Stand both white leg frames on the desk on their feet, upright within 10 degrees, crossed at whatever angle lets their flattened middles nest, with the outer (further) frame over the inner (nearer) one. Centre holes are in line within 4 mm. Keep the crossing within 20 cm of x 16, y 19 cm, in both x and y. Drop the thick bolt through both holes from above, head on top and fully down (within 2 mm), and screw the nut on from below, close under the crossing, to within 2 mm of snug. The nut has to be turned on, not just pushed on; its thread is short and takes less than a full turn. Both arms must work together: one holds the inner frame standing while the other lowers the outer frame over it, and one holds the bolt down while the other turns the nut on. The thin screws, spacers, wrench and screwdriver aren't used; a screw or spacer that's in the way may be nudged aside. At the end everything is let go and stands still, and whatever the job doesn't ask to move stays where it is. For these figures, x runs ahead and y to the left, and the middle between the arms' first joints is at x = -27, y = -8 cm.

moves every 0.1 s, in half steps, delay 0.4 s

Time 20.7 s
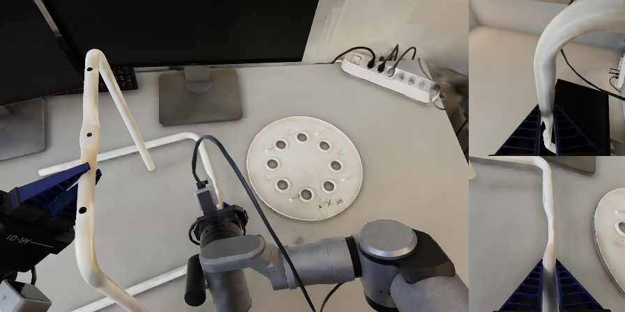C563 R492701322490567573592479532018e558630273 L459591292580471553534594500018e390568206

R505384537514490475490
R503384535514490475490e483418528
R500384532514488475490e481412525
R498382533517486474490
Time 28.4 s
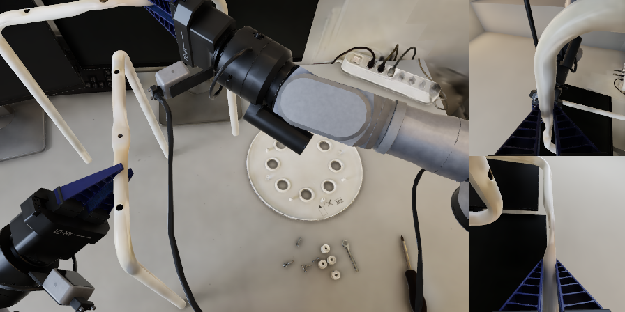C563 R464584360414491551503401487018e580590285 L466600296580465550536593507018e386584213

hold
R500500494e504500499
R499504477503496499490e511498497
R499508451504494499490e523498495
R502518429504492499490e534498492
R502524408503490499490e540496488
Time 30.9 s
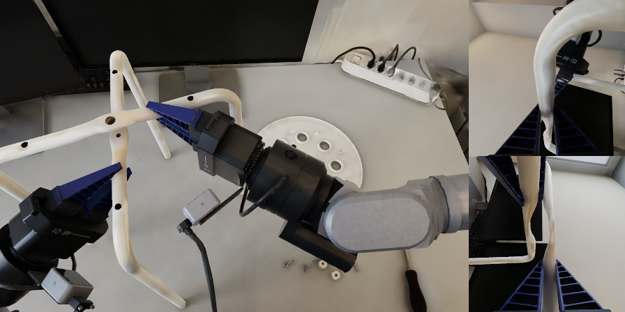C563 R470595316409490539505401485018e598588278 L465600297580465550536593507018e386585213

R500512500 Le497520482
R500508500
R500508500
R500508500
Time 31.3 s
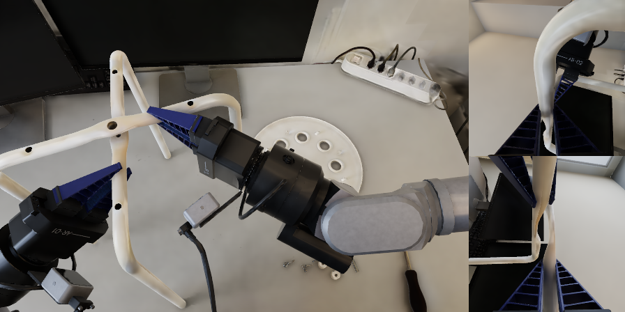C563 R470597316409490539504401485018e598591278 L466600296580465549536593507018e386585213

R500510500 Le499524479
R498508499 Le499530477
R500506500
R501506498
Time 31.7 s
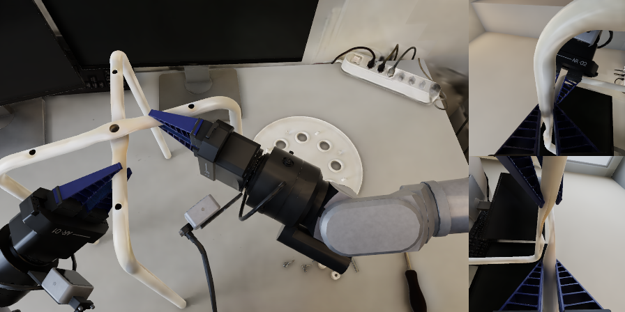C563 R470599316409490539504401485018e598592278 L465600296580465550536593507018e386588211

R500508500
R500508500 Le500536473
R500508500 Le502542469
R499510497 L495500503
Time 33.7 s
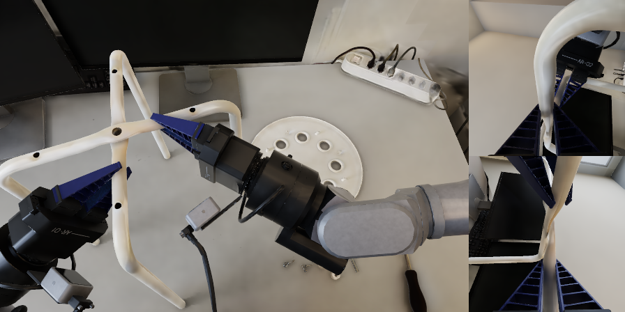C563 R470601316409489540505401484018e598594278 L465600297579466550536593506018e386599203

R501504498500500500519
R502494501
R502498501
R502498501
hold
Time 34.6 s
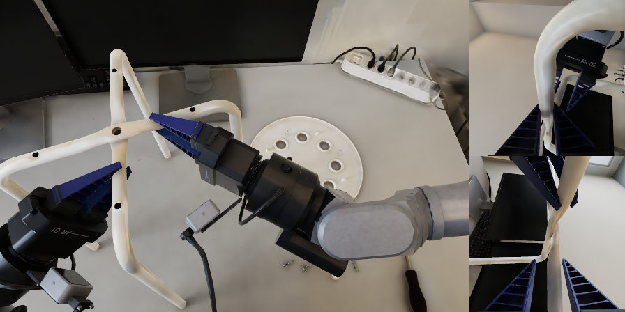C563 R471602316409490540504401485041e598594278 L465599296580466550536593507018e386599203

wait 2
R501500498498498499500e503496499
R498500493496494499500e505494497
R497500484494488498500e510490495
R497502478490482497500e515486492
R499510477488480492500e518482491
R504518474485480489500e521480488
R512526475482480484500e523478487
R519536479480482479500e525476483
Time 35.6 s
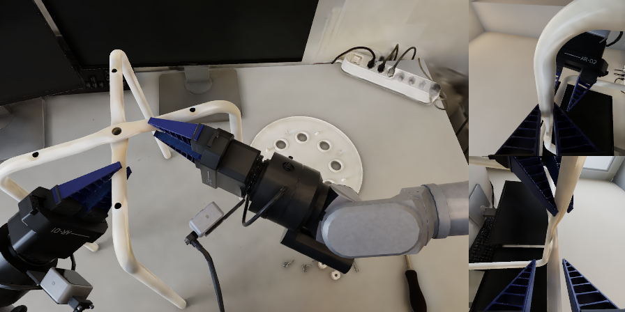C563 R470603312406493532504401490041e600592277 L465599296580466550536593507018e386599203

R528544486477488474500e525476483
R539554491476492469500e525476481
R549556497476496469500e524476478
R559558506477502467500e524478478
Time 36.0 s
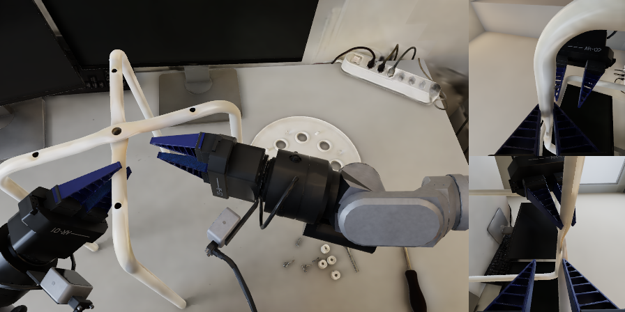C563 R472609306402508517493400504041e604588274 L465599296580466550536593507018e386599203

R565556515479508466500e521482480
R565550519481512469500e519482481
R563542520484514472500e516484484
R556534520487514477500e513486485
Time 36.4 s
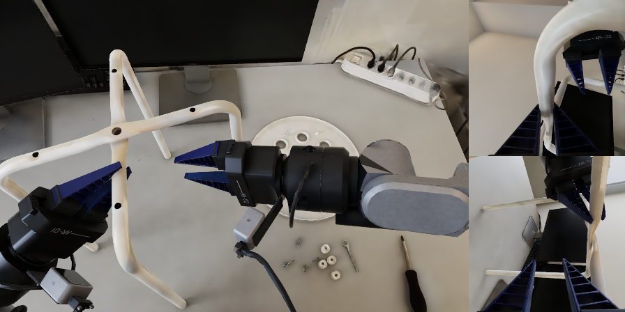C563 R482621305406533510470407521041e609583270 L465599296580466550536593507018e386599203

R544522519491510482500e509490490
R528512511495506490500e504494493
R511502506e503496497
R504502501
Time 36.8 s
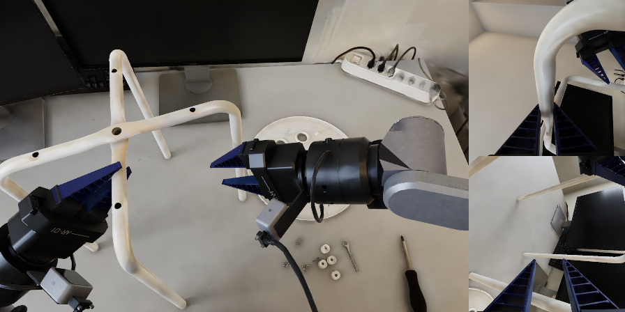C563 R495631308416553513454419536041e612580266 L465599296580466550536593507018e386599203

hold
hold
hold
R501514496497500497500e497500503
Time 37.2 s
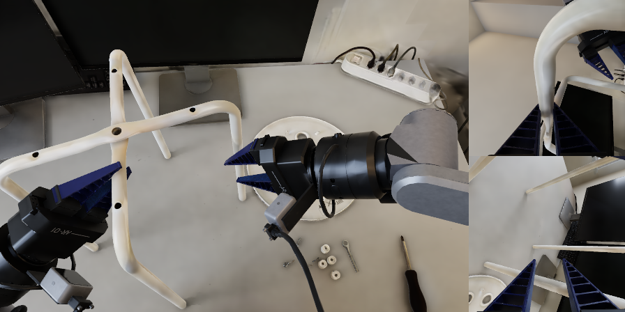C563 R498632310419557514452421539041e613580266 L465599296580466550536593507018e386599203

R504548480490498486500e490506511
R510596461483496474500e477516524
R522632446479496462500e466524533
R538658435476496450500e456528538
R557666434481496443500e447532542
R576664441486500439500e440536542
R591650454496502436500e435538540
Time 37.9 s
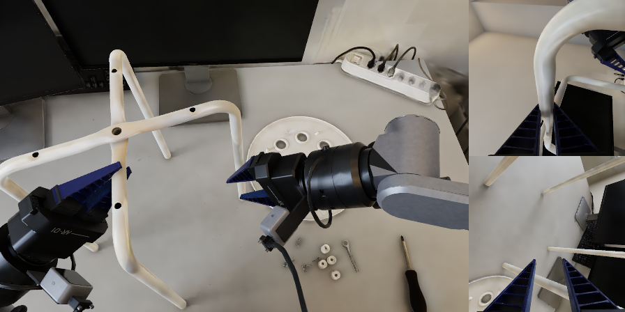C563 R501651303430572506438436546041e608583270 L465599296580466550536593507018e386599203

R595626472506502437500e432538535
R593600492517504442500e429536530
R583572510525504449500e434532523
R567548522528502459500e439530518
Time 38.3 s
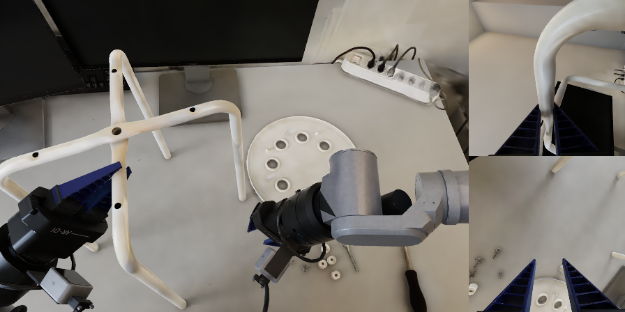C563 R516685291468595498418474551041e597589278 L465599296580466550536593507018e386599203

R546528526527502469500e448524512
R531514523521500480500e462516507
R516506516514500490500e478508503
R508502509506500496500e491504501
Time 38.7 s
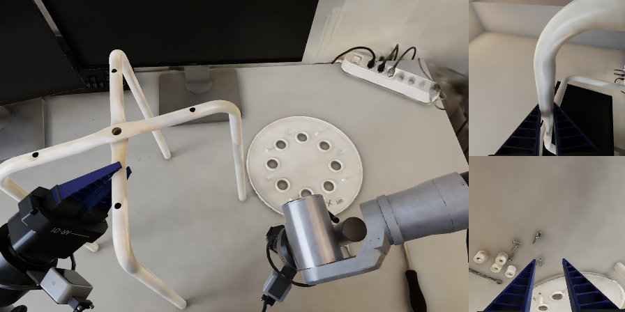C563 R534701292505599514414497551041e585596283 L465599296580466550536593507018e386599203

hold
hold
hold
hold
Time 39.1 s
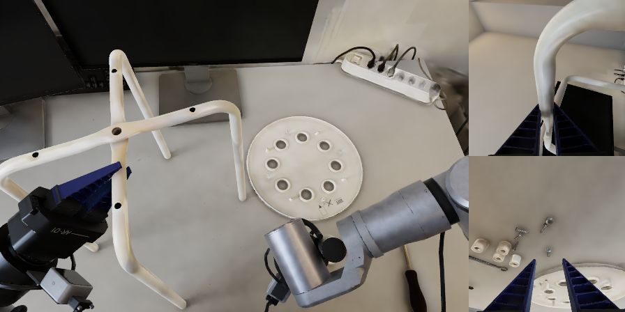C563 R538703295515596524414500551041e579599284 L465599296580466550536593507018e386599203

R500502500502500501480
R500506500502500501480
R501510496500500500488
R500508500
R500508500
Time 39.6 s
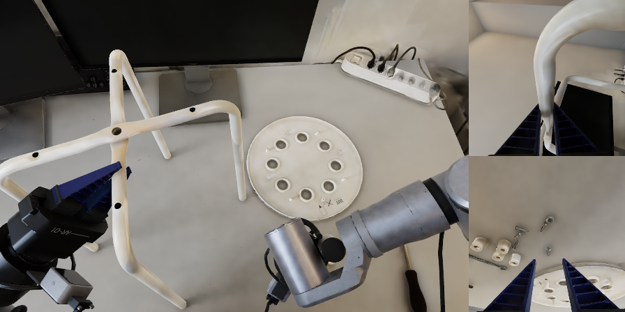C563 R538703296515596526414499551033e578599284 L465599296580466550536593507018e386599203

R500508500
R502508501
R502508501
R500510500
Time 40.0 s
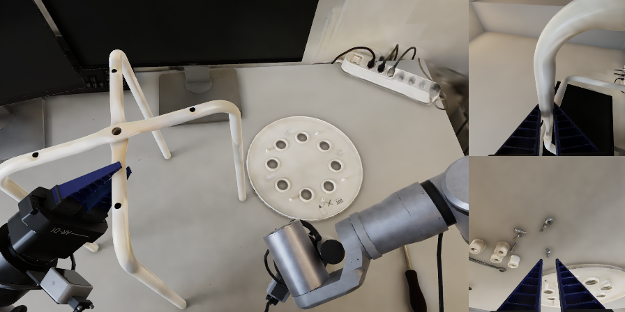C563 R538704296515596526414500551021e578600284 L465599297580466550536593507018e386599203

R500508500
R500508500
R502508501
R501510498
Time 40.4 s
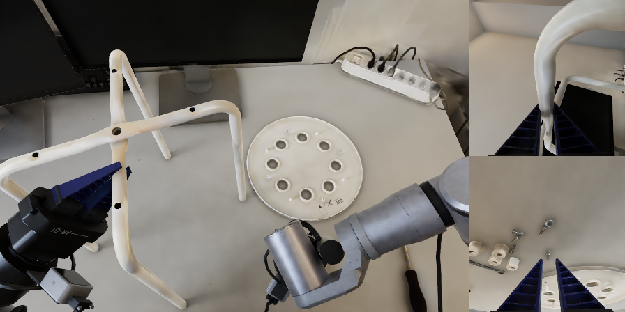C563 R538706296515596526414500551021e578601284 L465599297580466550536593507018e386599203

R500508500
R500508500
R502508501e506516496
R501508498e506518496
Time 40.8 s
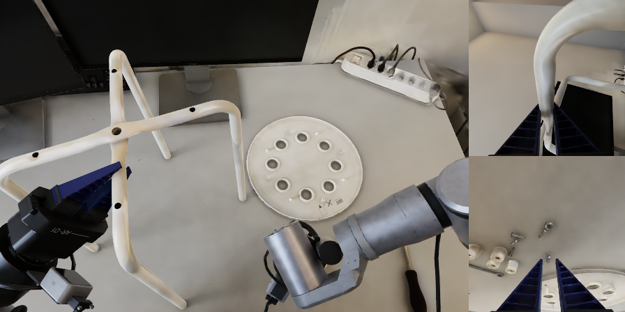C563 R538707296515596526414500551021e578602284 L465599297580466550536593507018e386599203

R500508500
R499508502
R500506500
R501508498
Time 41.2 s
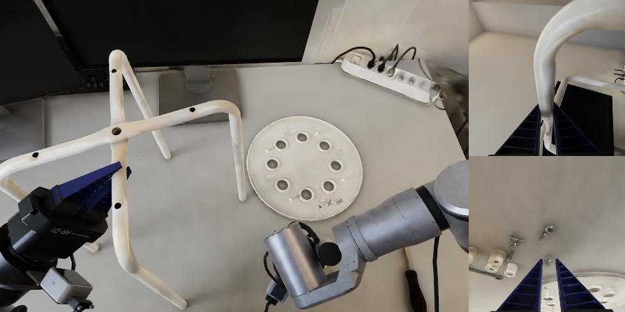C563 R538709295515596525414500551021e578604284 L465599297580466550536593507018e386599203

R500508500
R500510500
R500500500
hold
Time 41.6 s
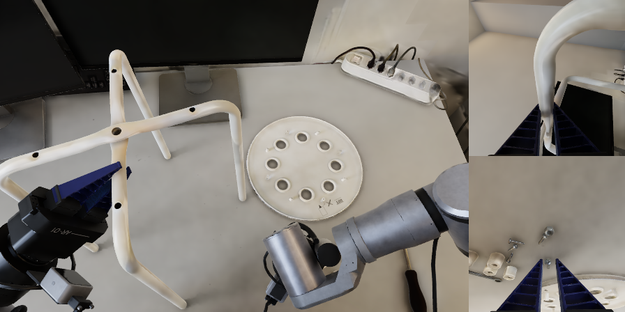C563 R538710296515596526414500551021e578605283 L465599297580466550536593507018e386599203

R500498500
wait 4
R501498503
R503496503
R503498503
R501502503
hold
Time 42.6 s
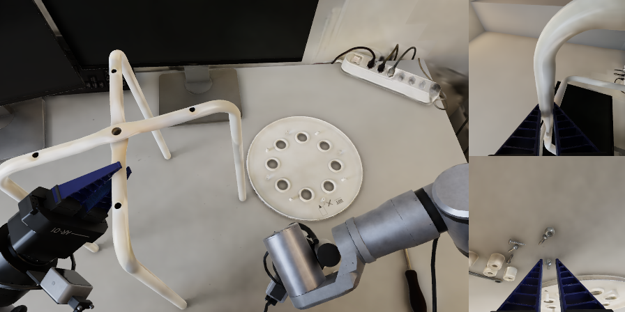C563 R538710296515596525414500551021e578605283 L465599297580466550536593507018e386599203

hold
hold
hold
R501498498
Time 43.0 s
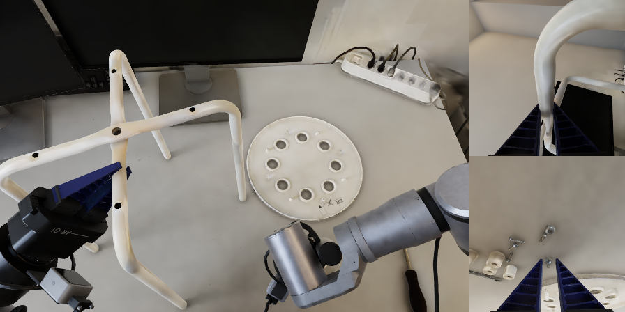C563 R538709296515596526414499551021e579605283 L465599297580466550536593507018e386599203

R501496498
R501492498
R499490502
R499490502
R500494500
R500494500
R499492502
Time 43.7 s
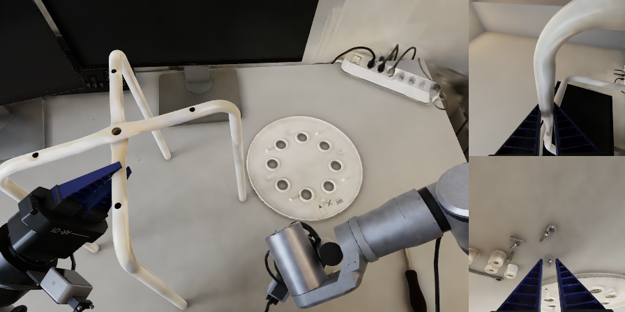C563 R538708296515596525414500551021e579604283 L465599297580466550536593507018e386599203

R499490502
R499490502
R500490500
R499494502
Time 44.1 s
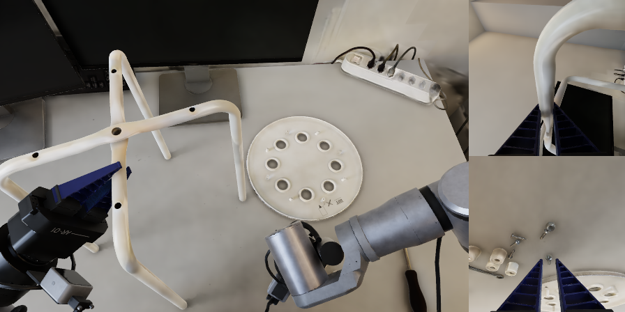C563 R539707296515596525414500551021e579603283 L465599297580466550536593507018e386599203

R498496499
R497496497
R496494494
R494498494
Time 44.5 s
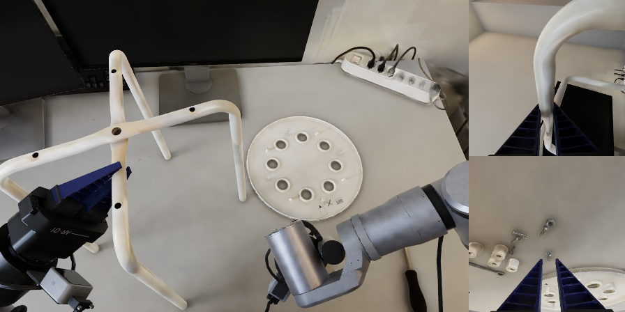C563 R539706296515596525414500551021e579602283 L465599297580466550536593507018e386599203

R494502494
R496502494499500497500
R497504495
R497504497
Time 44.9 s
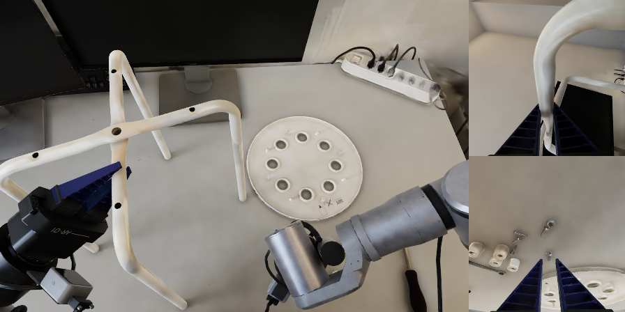C563 R538706295515596525414500551021e579602284 L465599297580466550536593507018e386599203

R499502497
R499504496
R499506496
R499508496
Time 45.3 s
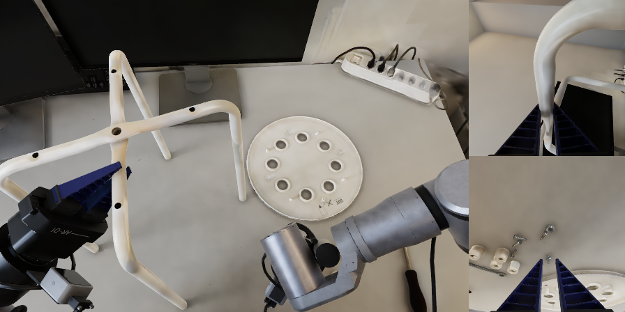C563 R537706294516596525414501551021e577603284 L465599297580466550536593507018e386599203

R499508497
R499508497
R501508498
R501508498
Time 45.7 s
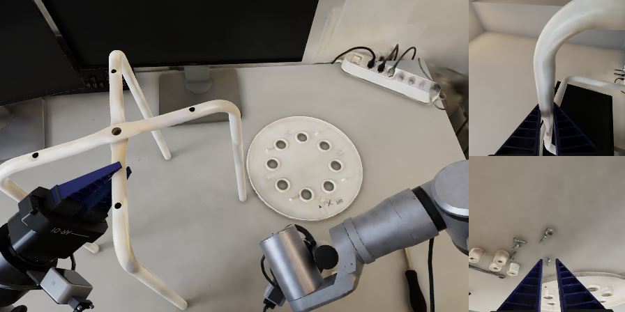C563 R537707294516596525414501551021e577604284 L465599297580466550536593507018e386599203

R501508498
R501508498
R501508498
R501506498
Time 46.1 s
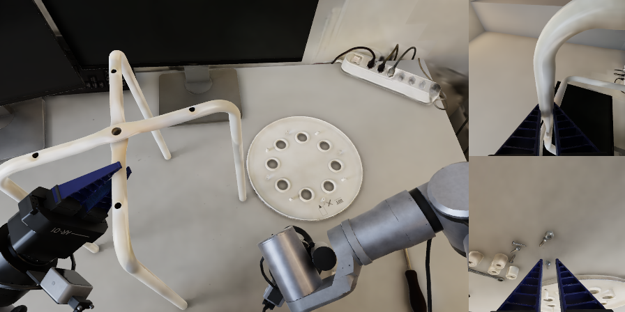C563 R537709294516595525414501551021e576605284 L465599297580466550536593507018e386599203

R500506500
R500508500
R500500500
hold
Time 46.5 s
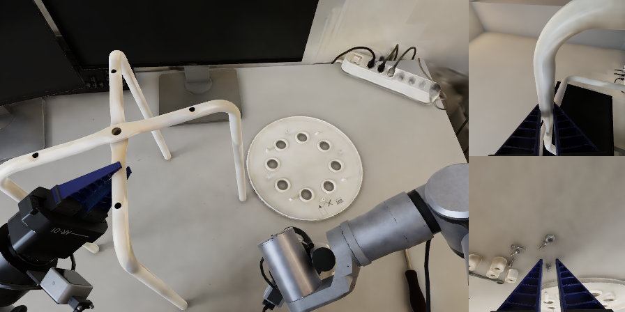C563 R537710294516595525414501551021e576606283 L465599297580466550536593507018e386599203

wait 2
R500498500
R500494500
R500492500
R499490502
R500490500
R499490502
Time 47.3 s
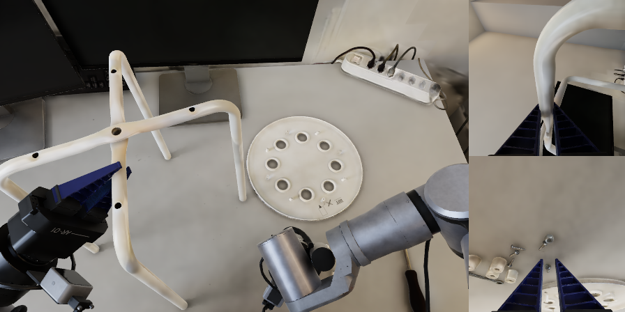C563 R537710293516596525414501551020e576606283 L465599297580466550536593507018e386599203

R499490502
R499490502
R500490500
R500490500
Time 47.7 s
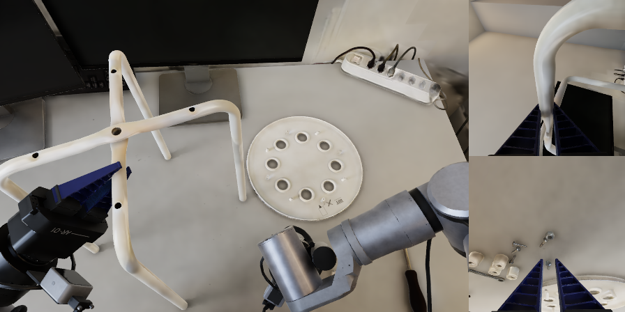C563 R537708293516596525414501551020e577605284 L465599297580466550536593507018e386599203

R501492503
R503494505
R503494505
R501496504
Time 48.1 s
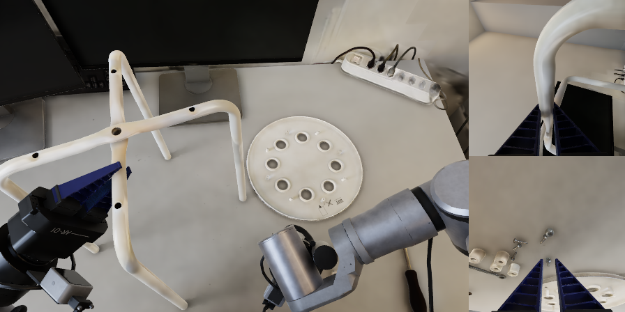C563 R537706293516596525414501551020e577604284 L465599297580466550536593507018e386599203

R501498504
R503500505
R504502506
R504504506
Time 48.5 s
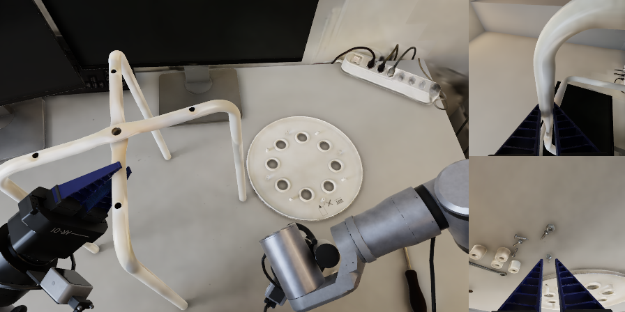C563 R537706294516596525414501551020e578603284 L465599297580466550536593507018e386599203

R504504506
R505506504
R503506503
R504508501
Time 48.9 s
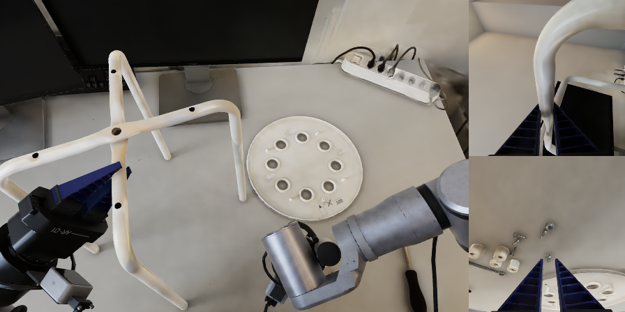C563 R538706295516596525414501551020e578603284 L465599297580466550536593507018e386599203

R504508501
R503508499
R500506500
R500508500
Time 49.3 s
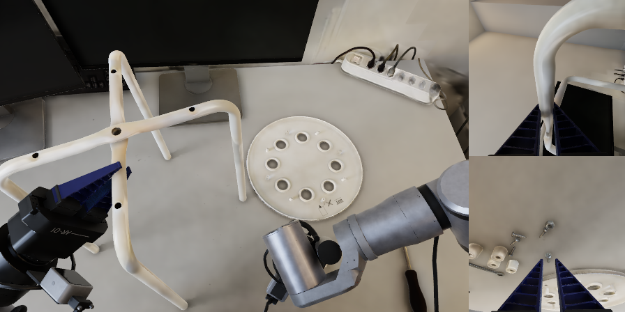C563 R538707296516595525414501551020e578603284 L465599297580466550536593507018e386599203

R501508498
R501508498
R501508498
R501510498
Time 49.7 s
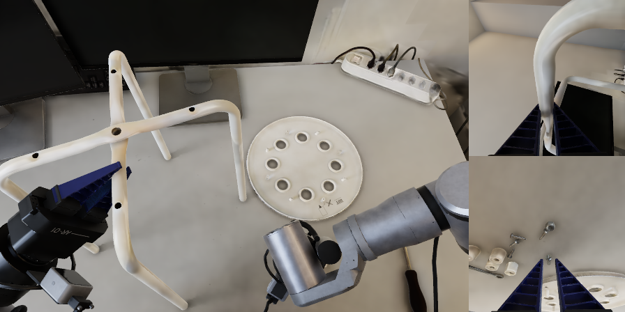C563 R539708296516595525414501551020e578604283 L465599297580466550536593507018e386599203

R501510498
R501510498e508514494
R500500500
hold
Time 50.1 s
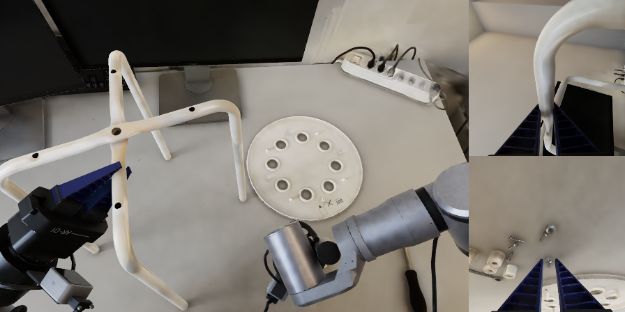C563 R539710296516595525414501551020e578605283 L465599297580466550536593507018e386599203

R500498500
hold
hold
R500500500500500500480
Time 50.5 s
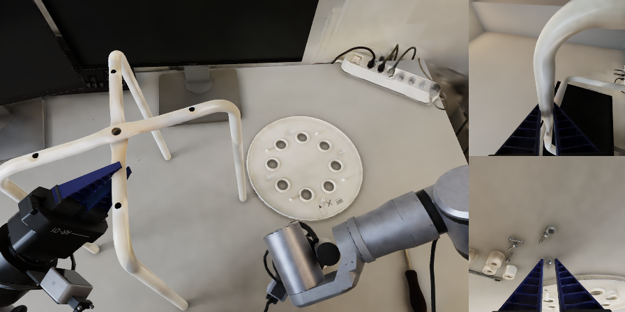C563 R539710296516595525414501551020e579606283 L465599297580466550536593507018e386599203

R500502500500498500480
R500502500500498500492
R501502498501500498493
R501502498501500498493
